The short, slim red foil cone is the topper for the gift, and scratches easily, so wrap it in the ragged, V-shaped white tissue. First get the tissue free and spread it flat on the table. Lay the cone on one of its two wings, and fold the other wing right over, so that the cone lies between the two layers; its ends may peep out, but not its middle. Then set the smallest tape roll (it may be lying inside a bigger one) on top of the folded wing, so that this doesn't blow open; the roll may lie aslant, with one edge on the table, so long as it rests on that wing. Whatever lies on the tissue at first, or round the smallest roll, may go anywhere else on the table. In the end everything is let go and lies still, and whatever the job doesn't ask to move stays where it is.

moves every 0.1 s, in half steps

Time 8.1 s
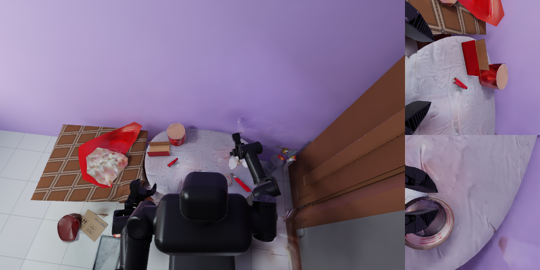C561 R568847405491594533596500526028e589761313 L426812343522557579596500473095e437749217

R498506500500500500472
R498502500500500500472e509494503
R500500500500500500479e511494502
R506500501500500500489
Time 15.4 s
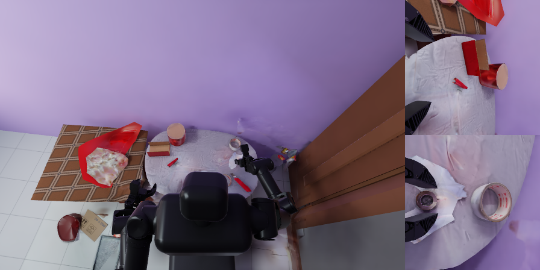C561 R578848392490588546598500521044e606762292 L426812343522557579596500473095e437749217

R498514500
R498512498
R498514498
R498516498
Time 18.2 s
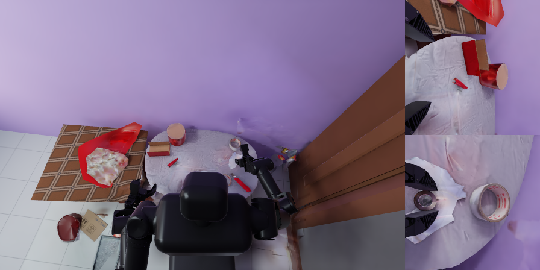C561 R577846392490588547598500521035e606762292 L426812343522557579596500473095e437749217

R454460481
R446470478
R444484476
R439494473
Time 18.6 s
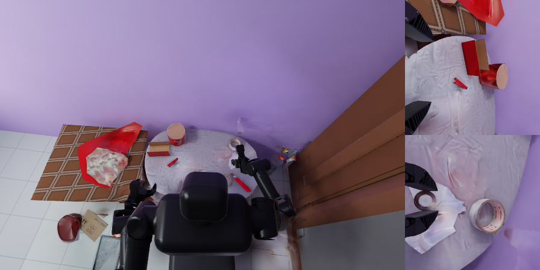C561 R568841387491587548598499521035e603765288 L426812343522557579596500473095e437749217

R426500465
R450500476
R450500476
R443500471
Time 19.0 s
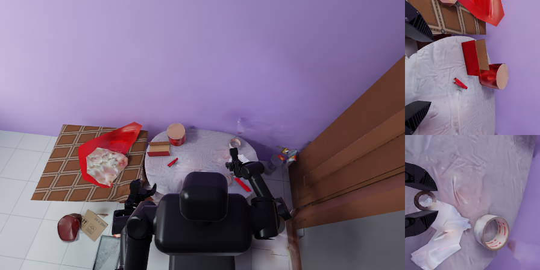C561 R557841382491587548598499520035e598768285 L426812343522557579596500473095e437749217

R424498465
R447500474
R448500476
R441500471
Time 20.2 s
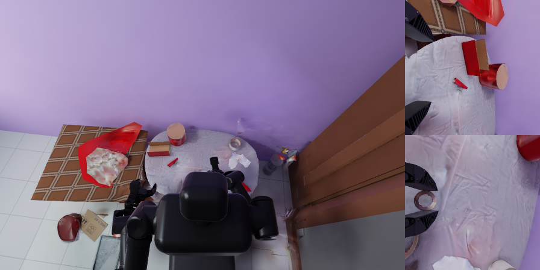C561 R527842367489587548598501521035e581775277 L426812343522557579596500473095e437749217

R489530492e514496512
R493524497
R494518499
R496516499
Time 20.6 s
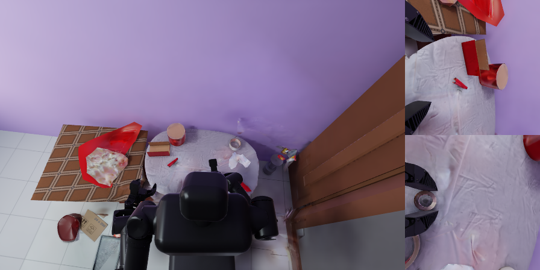C561 R526846366490587547598500521035e583774278 L426812343522557579596500473095e437749217

R496510501
R496510501
R498512502e512496514
R498514502e515496516
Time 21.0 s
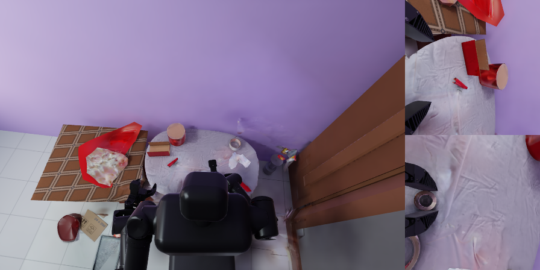C561 R525849366489587547598501521035e584774278 L426812343522557579596500473095e437749217

R503510504
R498504502500500500514
R498500502500500500512
R498498502500500500509
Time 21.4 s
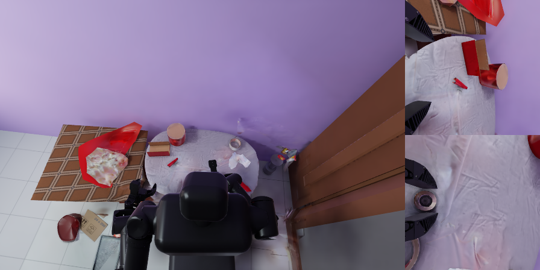C561 R526850366490588547598500521044e584774279 L426812343522557579596500473095e437749217

hold
hold
hold
hold
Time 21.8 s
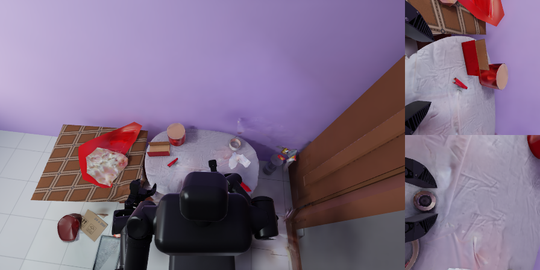C561 R526850366490587547598500521045e584774280 L426812343522557579596500473095e437749217

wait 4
R500486500
R500472500
R519458515496506501500
R540454524490510502500
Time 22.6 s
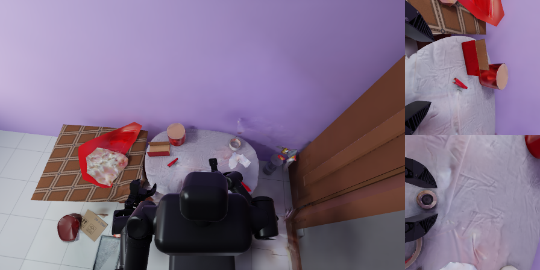C561 R528845366491589544598501519045e584774281 L426812343522557579596500473095e437749217

R559468541488516500493
R566484546486518500493
R565498540486518498494e510490549
R567500540486518498492e516486552
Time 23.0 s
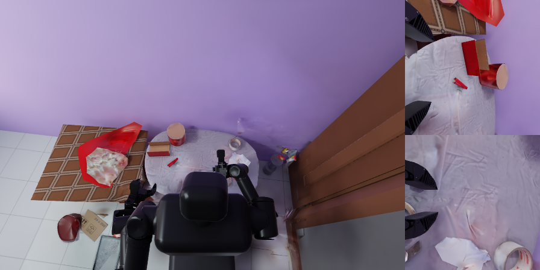C561 R539842374495593535600502507038e584773288 L426812343522557579596500473095e437749217

R571502539484516499494
R567502540486516498495
R559504537488516498493
R545506527488514500494
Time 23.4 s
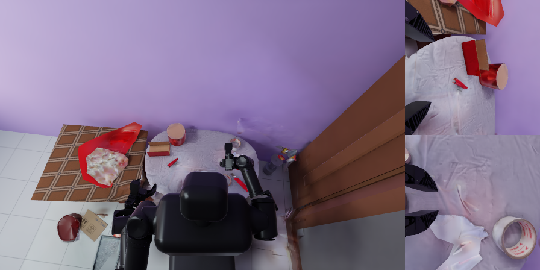C561 R551843381499597526600501497031e585770298 L426812343522557579596500473095e437749217

R538506522490512500495e520480539
R529506518494508499500e525480532
R528508514495504497500
R517506507494504499500
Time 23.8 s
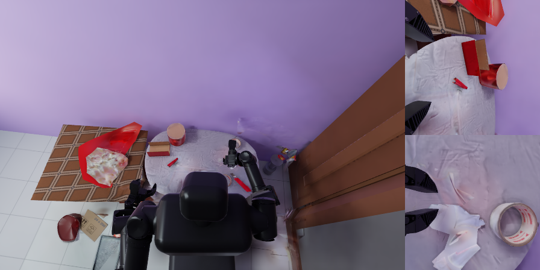C561 R557844384501598521600501491028e587767304 L426812343522557579596500473095e437749217

R515506508496504499500
R513506508496504501500
R513506508496504501500e511488517
R513506508498504498500e513488516
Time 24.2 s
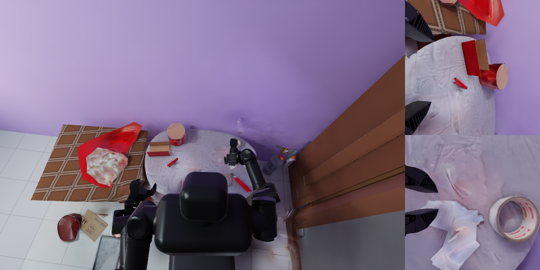C561 R559845385501598518599501488028e588765307 L426812343522557579596500473095e437749217

R515508508498504498500
R507506503
R504502501
hold
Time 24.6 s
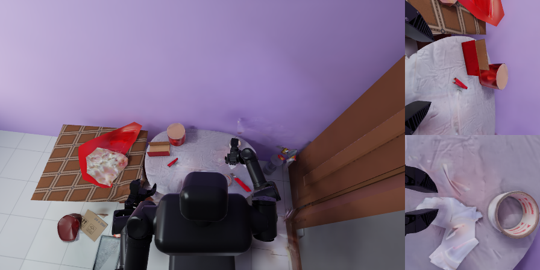C561 R560846386502599517599501487028e589764308 L426812343522557579596500473095e437749217

hold
R502508500
R502514500
R506512499
R506510499
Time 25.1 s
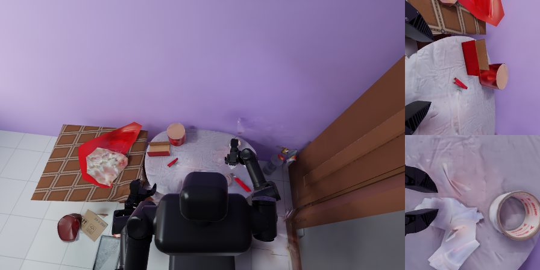C561 R560847386501599517599501487028e588764308 L426812343522557579596500473095e437749217

R504514501
R504514499
R504512499
R502512500
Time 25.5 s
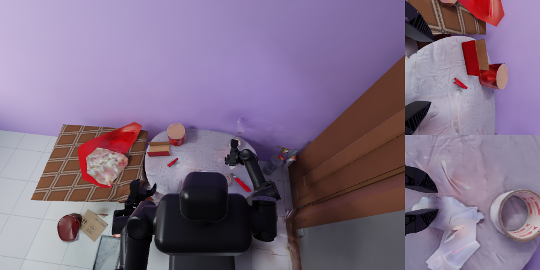C561 R560850386501599517599501487028e588764308 L426812343522557579596500473095e437749217

R502508500500498498472
R502502500500498498472
R502500502500500498480
R502502500500500500492
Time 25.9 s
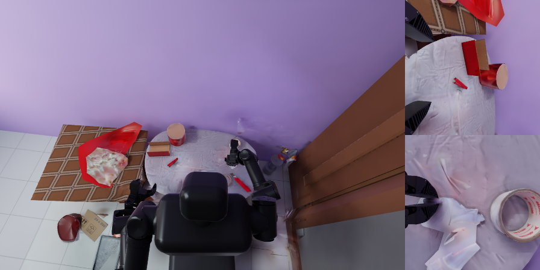C561 R560851386502599517599500487009e588764309 L426812343522557579596500473095e437749217

R500500500500500500492
R502500500500500500492
hold
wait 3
R486500498
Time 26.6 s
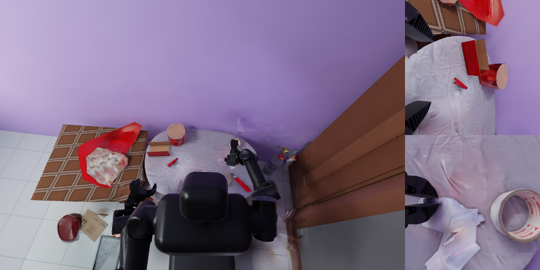C561 R560851386502599517599500487009e587764309 L426812343522557579596500473095e437749217

R469500499500502500492
R441500497500504500492
R424500496
R446500494
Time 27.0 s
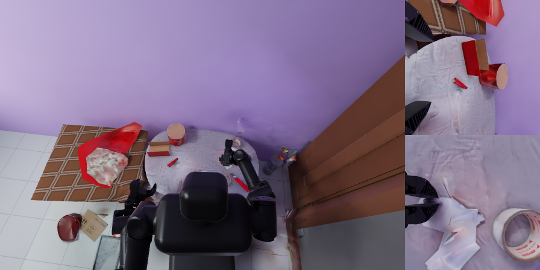C561 R550850386503599517599500486009e582766309 L426812343522557579596500473095e437749217

R450502494500504502492
R441502495
R446502494e487498508
R453502495500502500492e490496512
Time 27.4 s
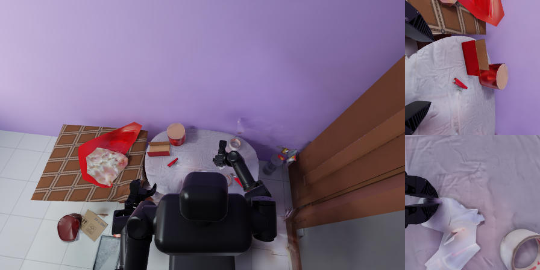C561 R540850385501599517599502484009e577767309 L426812343522557579596500473095e437749217

R449502498499504496492
R446500494
R449500496498502502492
R443500499500506500492
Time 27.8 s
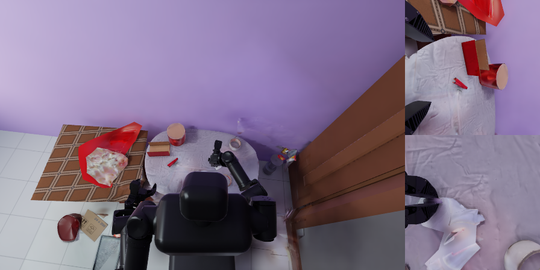C561 R531850385504599517598500480009e572766310 L426812343522557579596500473095e437749217

R449498496e486494512
R450500494e488492516
R456502501501502496492
R449500498
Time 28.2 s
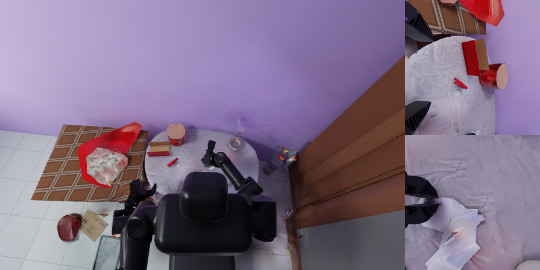C561 R520850384503598517598500479009e567765313 L426812343522557579596500473095e437749217

R459500496
R467500499500504500492e489490518
R461498496e491488520
R475500498
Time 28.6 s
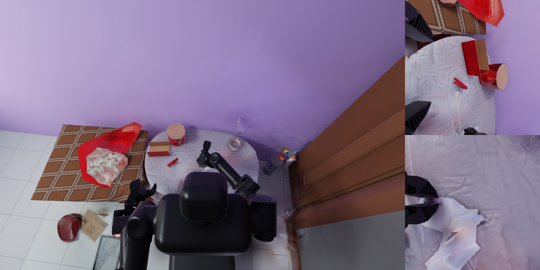C561 R513850383503598517597501477009e564764315 L426812343522557579596500473095e437749217

R482502501
R480500499
R484500501
R484500499500502500492e499488516
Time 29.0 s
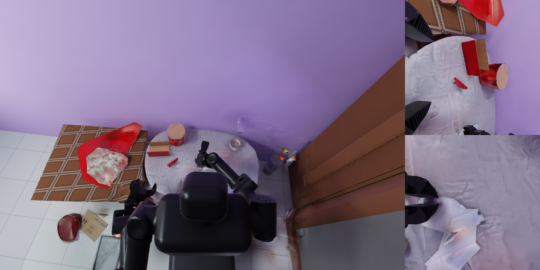C561 R510850383503599517597501477009e562763316 L426812343522557579596500473095e437749217

R482498499e501486520
R488500502
R492500501
R494500499500500500518
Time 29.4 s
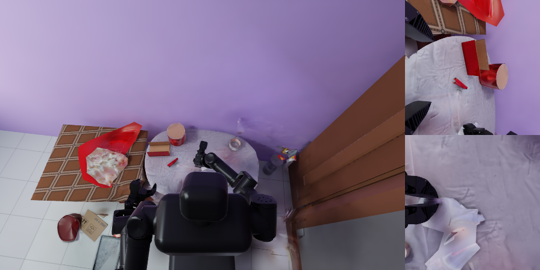C561 R508850383504598517597500476010e562762318 L426812343522557579596500473095e437749217

R496500501500500500518
R498500500500500500515
R498498500500500500507
hold
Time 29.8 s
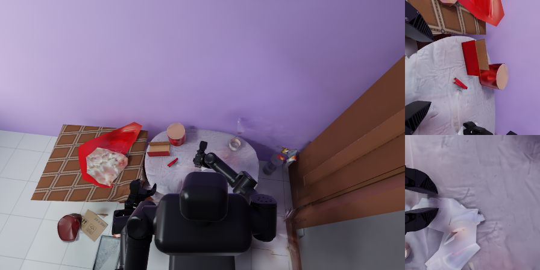C561 R508851383504598517597500476025e562762318 L426812343522557579596500473095e437749217

hold
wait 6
R500486500 L506506509496504501500
R500472500 L513510520492506503500
R514466502500494500500 L527516540488514504489e426514542
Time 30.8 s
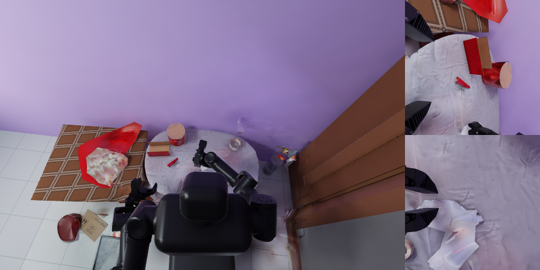C561 R507847383504598517597500477025e562762318 L427814345523560577596500471095e435750218

R530470499498486500500 L537522555485518504489e409524565
R531478501500488500500e549488517 L530520546487516506491
R537488504502482500500e554482520 L532520548487514506486
R547496503502474498500 L532528552483516507490
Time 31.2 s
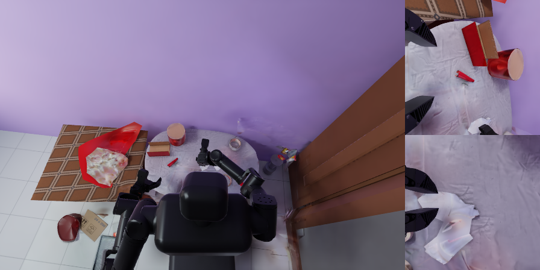C561 R513843383501599517599501490025e572760320 L434819355529570565592499460080e420756233

R547502503500478498500 L531518556487516506493
R545500503500478500500 L533520554485518504489
R547498501500474500500 L537526555483520505491
R549500502502478498500 L531520554487516506493
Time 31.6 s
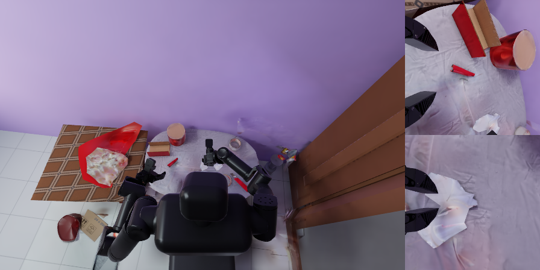C561 R521843383498599516600501505025e580757322 L440824364533578554587498450070e412761250

R545498503502476500500 L533522554485516506488
R549500500500474500500 L535526555481518507490
R551498504502478498500 L529520554485516506493
R547500503502478498500 L528524552485516506488
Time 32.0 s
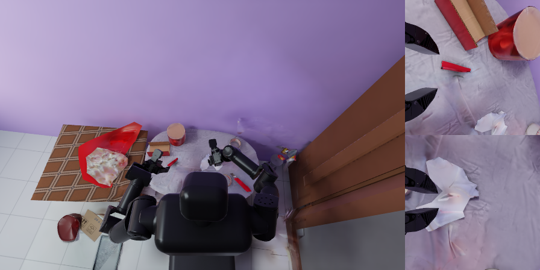C561 R530842383495598517597501524025e588753324 L447830374535585538580494440058e408763274

R547502501500474498500 L530532552483518507490
R547502503500478498500 L526526549485516506493
R541504504500482498500 L518528538487514506490
R533508501500484500500 L515530528489512506492
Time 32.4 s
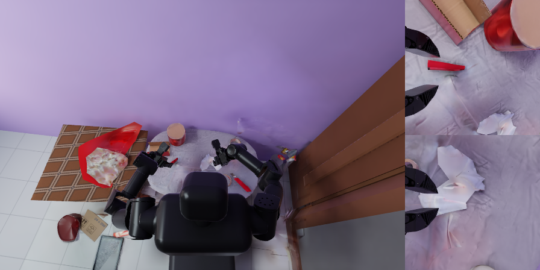C561 R538843383492599515592501538025e593749325 L452836382535590525573490433047e410762292

R529508502502486500500 L514526524490510504493
R524506500502488498500 L513520518492508503500
R520504499500490498500 L509516517494506503500
R516504499500494498500 L510512511496504501500
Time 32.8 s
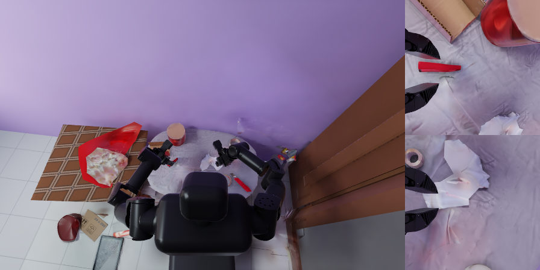C561 R541844383492598515589501545025e595747326 L454840385534592519570488430043e413760300

R514504502500496498500 L507510509496504501500
R512504500500494500500 L505512507
R514504502 L506510509496504501500
R516506499500496498500 L505512505
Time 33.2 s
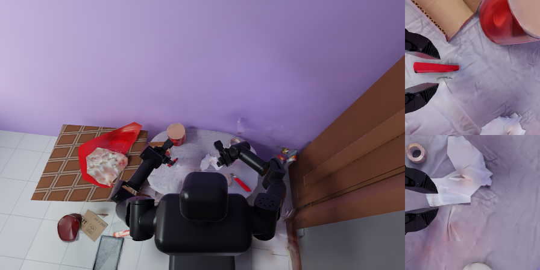C561 R543845383491598515588501548025e596746326 L455842387534593515568486428043e414760303

R510506500500494500500 L505510507496504503500
R510502500 L505506503
R508500501 L503500504
R504500501
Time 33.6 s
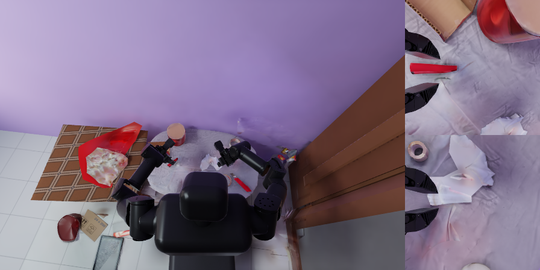C561 R544845383490598515586501550025e597746326 L456843387534593514568486428043e415759305

R504502501
R504502499
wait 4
R500508502
R501516504
R498512500
R498510500
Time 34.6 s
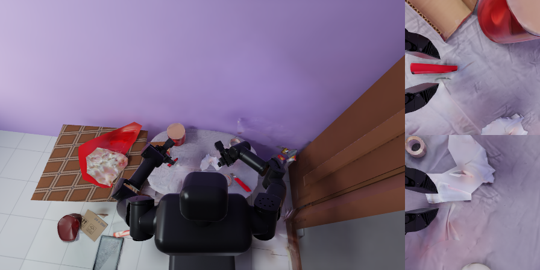C561 R545848384491598515587500550025e596746326 L456843387534593514568486428043e415759305

R498514500
R498514500500498498500
R498512498
R496512499
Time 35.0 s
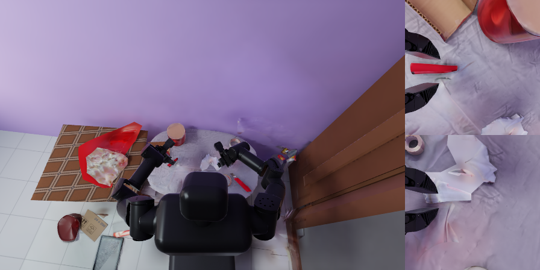C561 R545850384491599515586500551025e595747327 L456843387534593514568486428043e415759305

R498506500500500500475
R498502498498500502475
R498500498498500502482
R500500500500500500492
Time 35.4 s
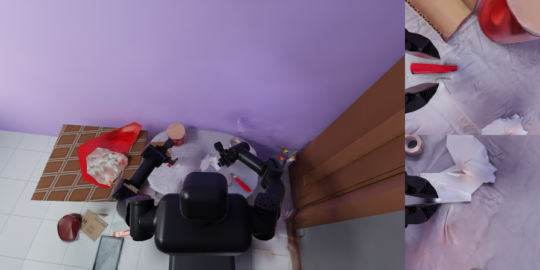C561 R544851384490598514586501551009e594747327 L456843387534593514568486428043e415759305

R502500502500500498492
R500500502500500500492
R498500500497500505492
R498500498495500509492
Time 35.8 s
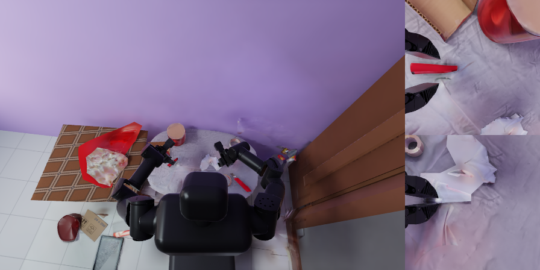C561 R544851384488598513586504551009e594746327 L456843387534593514568486428043e415759305

R504500501491500518492
R504500501484500527492
R509500505482500527492
R511500504484502527492
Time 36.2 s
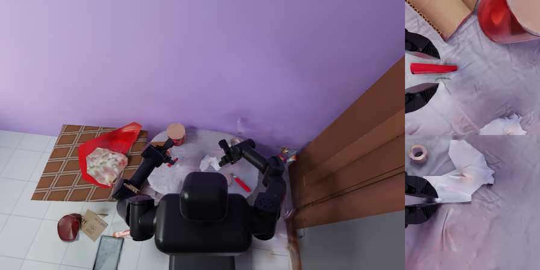C561 R543850383469595502583526550009e595744329 L456843387534593514568486428043e415759305

R511500504489502518492
R509500503492500511492
R503500504497500505492
hold
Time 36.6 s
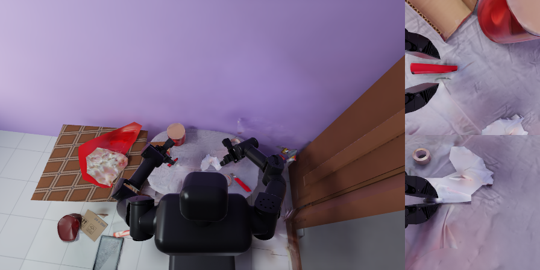C561 R545850384462593498581534548009e595742330 L456843387534593514568486428043e415759306

hold
hold
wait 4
L500506500498498500500
L498510498498498502500
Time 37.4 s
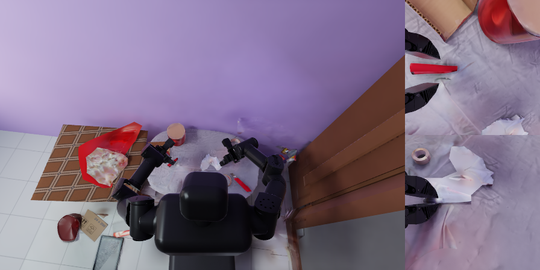C561 R544850384462593498581534548009e595742330 L456844387533593513568486428043e416760306

L497510496
L497512496497498505500
L497514496495498505500
L500512498
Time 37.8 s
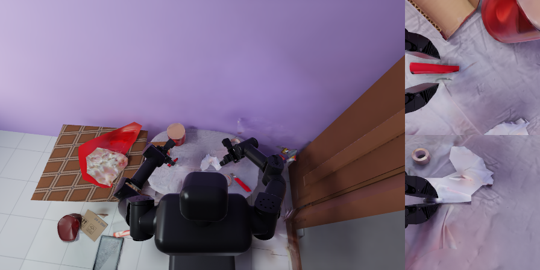C561 R544850384462593498581534548009e595742330 L455846387531594511569486429043e417760307

L496512501
L498514498
L500514498
L500514498
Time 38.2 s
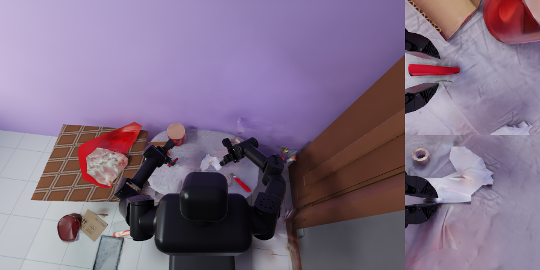C561 R544850384462593498581534548009e595742330 L455848387531594511569486429043e418760307

L500516498
L500514498
L500514498
L500516500
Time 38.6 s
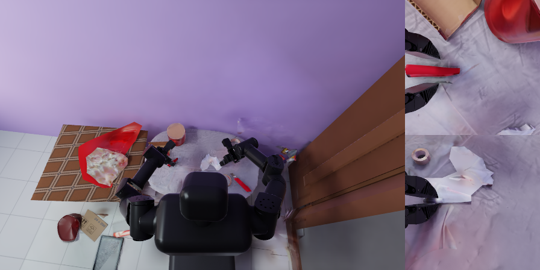C561 R544850384462593498581534548009e595742330 L455850387531594511569486429043e419761307

L500516498
L500514498
L500500500
L500500500500500500500
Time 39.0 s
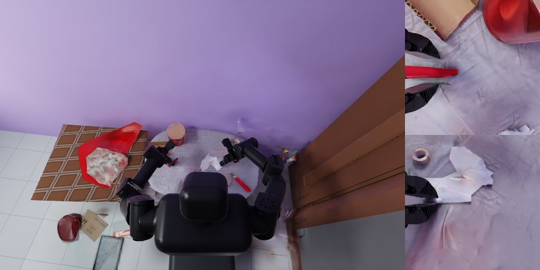C561 R544850384462593498581534548009e595742330 L455851388531594512569486429043e419761308

L500504498
hold
L500500500500500500487
L500500500500500500487
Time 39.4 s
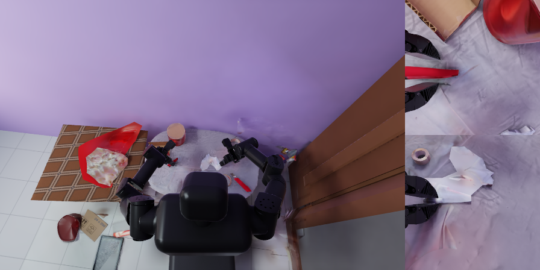C561 R544850384462593498581534548009e595742330 L455851388531594512569487429037e419761308

L502500498500500500469
L502500498500500500474
L501502496500500500482
L499502496498500500492
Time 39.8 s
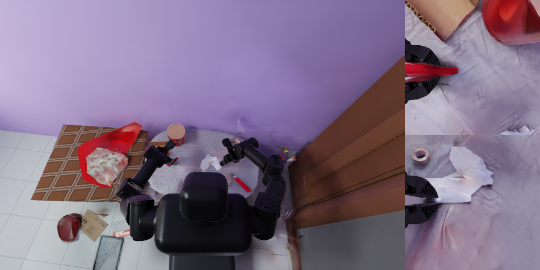C561 R544850384462593498581534548009e595742330 L455851388531594513569487429017e419761308

L499502496498500500492
L500502498500500500493
hold
hold
